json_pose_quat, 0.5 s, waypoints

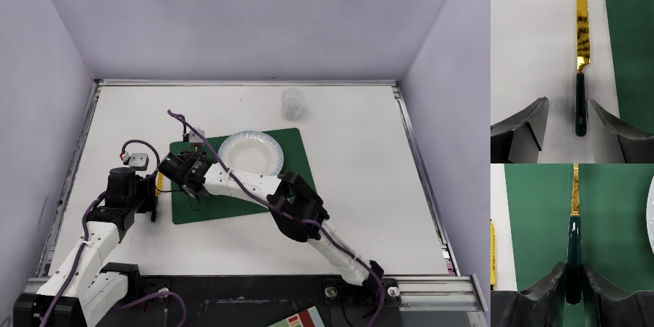R 340 156 54, 74 8 -67, 3 -100 -8, 14. L 253 291 66, 71 0 -70, 0 -100 0, 39. Camera -166 6 953, 51 0 -86, 0 -100 0
{"right": {"position": [0.340, 0.156, 0.054], "rotation": [0.044, -0.913, 0.005, -0.406], "gripper": 0.014}, "left": {"position": [0.253, 0.291, 0.066], "rotation": [0.001, -0.923, -0.001, -0.386], "gripper": 0.039}}

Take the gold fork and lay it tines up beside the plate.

{"right": {"position": [0.335, 0.139, 0.027], "rotation": [-0.006, -0.916, -0.012, -0.401], "gripper": 0.056}, "left": {"position": [0.254, 0.290, 0.066], "rotation": [0.001, -0.923, -0.001, -0.384], "gripper": 0.040}}
